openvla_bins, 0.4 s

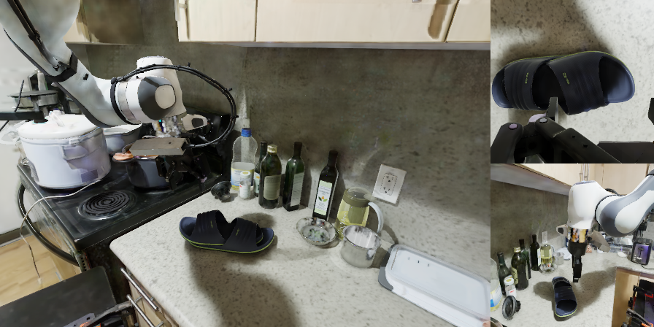R -161 74 699, 14 91 40, -95 1 31, 87. Camera 559, 3 -91 -41

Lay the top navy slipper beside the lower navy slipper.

137 144 156 122 108 106 254
